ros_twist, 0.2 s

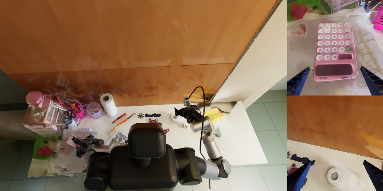R 448 -316 249, 80 21 -56, 26 -96 1, 103. L 217 458 151, 36 67 -65, 88 -47 0, 102. Camera -114 -16 1353, 52 -1 -85, -4 -100 -2

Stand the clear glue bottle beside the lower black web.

right_twist: {linear: {x: 0.000, y: 0.000, z: 0.000}, angular: {x: 0.00, y: 0.00, z: 0.00}}
right_gripper: {position: 0.103}
left_twist: {linear: {x: 0.026, y: -0.021, z: 0.077}, angular: {x: 0.04, y: -0.03, z: -0.06}}
left_gripper: {position: 0.103}
